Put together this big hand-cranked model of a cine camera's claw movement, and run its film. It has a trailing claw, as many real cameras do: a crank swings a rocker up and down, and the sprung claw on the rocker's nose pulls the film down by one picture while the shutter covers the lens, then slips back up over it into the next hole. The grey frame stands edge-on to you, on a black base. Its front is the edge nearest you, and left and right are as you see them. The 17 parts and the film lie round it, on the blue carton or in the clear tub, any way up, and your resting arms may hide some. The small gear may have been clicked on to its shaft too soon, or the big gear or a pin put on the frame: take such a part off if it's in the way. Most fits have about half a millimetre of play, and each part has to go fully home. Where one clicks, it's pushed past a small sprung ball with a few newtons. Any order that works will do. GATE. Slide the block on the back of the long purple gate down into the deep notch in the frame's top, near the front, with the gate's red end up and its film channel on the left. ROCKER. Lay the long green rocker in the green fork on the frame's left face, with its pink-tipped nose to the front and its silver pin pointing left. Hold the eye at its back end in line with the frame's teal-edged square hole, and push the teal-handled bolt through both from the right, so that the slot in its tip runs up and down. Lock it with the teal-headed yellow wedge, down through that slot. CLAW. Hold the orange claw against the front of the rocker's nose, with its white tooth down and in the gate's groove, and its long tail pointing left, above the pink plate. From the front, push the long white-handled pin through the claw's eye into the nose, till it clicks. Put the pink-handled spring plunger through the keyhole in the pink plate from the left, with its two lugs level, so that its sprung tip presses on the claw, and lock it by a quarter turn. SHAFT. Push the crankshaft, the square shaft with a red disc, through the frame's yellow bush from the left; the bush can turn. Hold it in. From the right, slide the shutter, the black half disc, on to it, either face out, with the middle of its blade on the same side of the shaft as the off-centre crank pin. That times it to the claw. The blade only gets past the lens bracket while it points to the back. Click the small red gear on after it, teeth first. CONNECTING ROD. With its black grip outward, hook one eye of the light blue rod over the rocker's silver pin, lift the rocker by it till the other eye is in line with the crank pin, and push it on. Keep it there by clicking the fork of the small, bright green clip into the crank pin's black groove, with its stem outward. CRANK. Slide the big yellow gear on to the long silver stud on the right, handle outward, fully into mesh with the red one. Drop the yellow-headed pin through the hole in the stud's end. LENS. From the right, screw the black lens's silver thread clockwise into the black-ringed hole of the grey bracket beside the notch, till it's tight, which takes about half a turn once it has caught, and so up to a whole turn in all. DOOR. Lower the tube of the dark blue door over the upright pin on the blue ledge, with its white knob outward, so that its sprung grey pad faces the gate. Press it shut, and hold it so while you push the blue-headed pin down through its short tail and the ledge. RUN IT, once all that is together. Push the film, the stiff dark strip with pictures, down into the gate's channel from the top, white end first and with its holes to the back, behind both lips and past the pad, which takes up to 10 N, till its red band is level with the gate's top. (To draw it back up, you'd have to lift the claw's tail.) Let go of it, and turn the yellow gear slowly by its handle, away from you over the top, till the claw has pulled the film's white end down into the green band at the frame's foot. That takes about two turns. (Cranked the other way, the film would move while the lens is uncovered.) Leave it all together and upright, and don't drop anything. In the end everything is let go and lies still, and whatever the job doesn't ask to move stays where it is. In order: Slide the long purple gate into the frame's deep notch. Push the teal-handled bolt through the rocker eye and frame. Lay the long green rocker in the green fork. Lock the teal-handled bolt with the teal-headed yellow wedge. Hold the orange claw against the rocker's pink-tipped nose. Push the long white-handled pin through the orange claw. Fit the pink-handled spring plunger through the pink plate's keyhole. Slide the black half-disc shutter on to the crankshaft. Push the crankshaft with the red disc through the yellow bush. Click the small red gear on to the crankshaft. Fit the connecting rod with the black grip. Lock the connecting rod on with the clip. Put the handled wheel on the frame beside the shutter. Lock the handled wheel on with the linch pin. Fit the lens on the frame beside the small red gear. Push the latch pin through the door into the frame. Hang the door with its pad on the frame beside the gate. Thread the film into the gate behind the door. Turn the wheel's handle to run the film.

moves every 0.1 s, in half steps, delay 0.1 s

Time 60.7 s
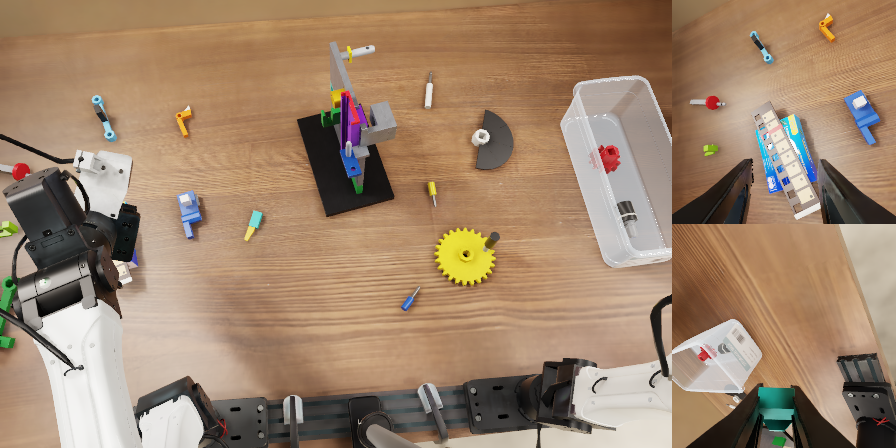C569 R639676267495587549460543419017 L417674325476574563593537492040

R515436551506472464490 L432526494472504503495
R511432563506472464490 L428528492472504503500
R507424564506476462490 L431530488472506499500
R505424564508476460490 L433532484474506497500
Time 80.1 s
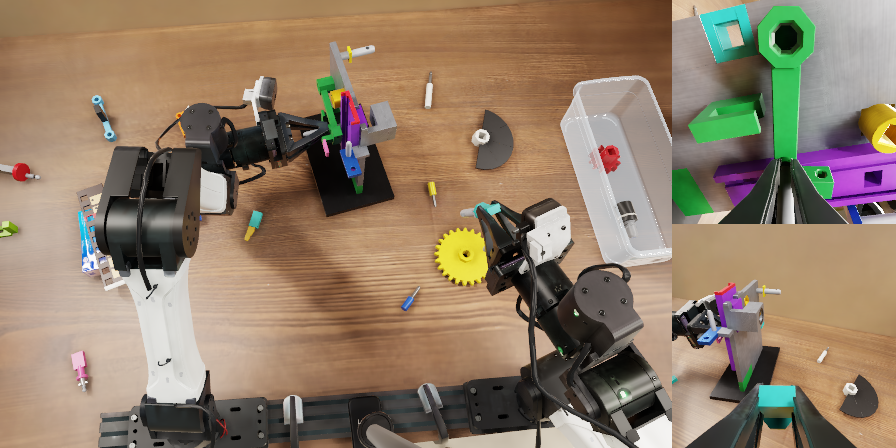C569 R545664319460516590592501540018 L493688366597500525505402481008

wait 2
L502500500500500500509
L504500502496500498500
L504502502
L502506500
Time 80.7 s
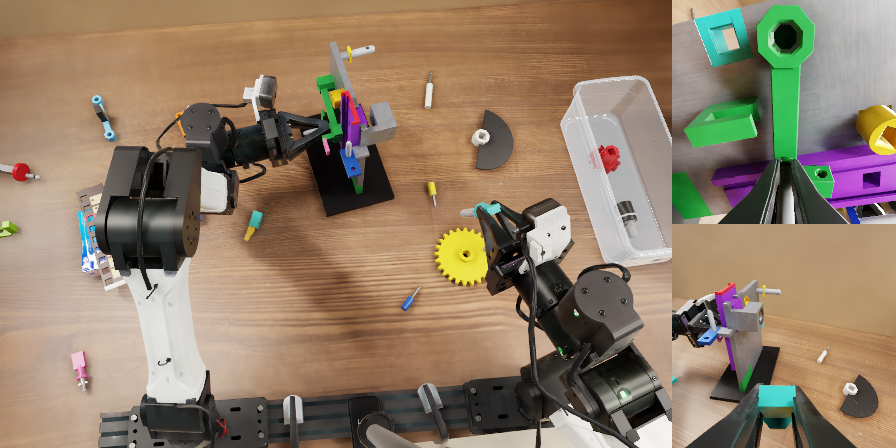C569 R545664319460516590592501540018 L493687366597499525504402480008

L502508500
L502510502
L498512504
L494512506496498500500
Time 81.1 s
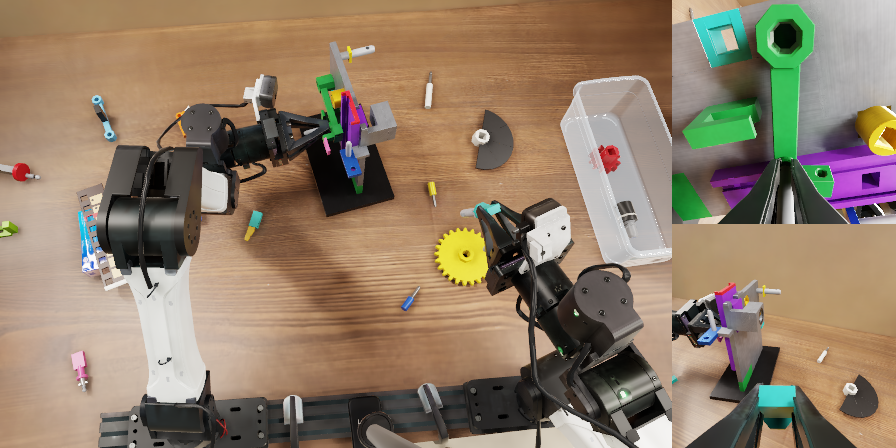C569 R545664319460516590592501540018 L493688367597499525504402480008

L494512504
L494512504
L494514504
L494514504494498500500
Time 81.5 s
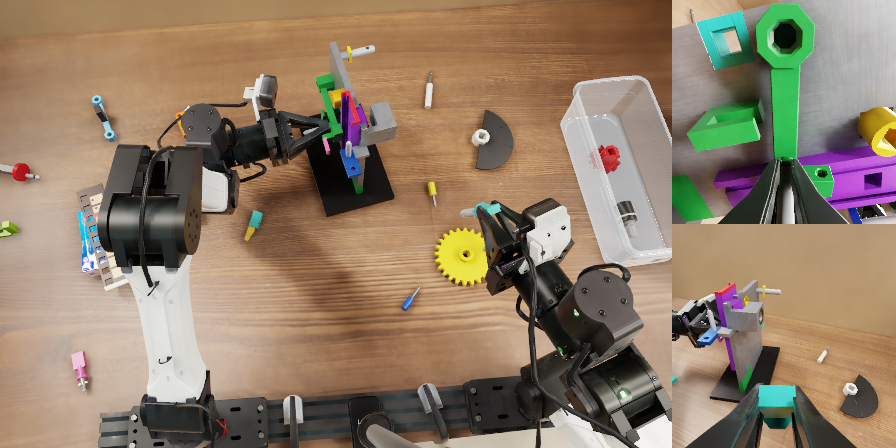C569 R545664319460516590592501540018 L493688367597499525504402479008

L494514502494498500500
L494514502494498500500
L494516502494498500500
L494516502494498500500
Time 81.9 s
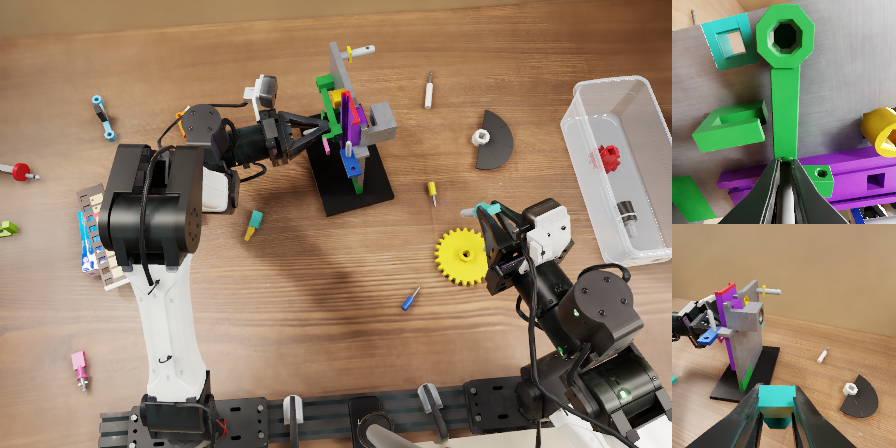C569 R545664319460516590592501540018 L493689367597498525504402479008

L496518502494498500500
L494518502494498500500
L494522504494498500500
L494524504494498500500
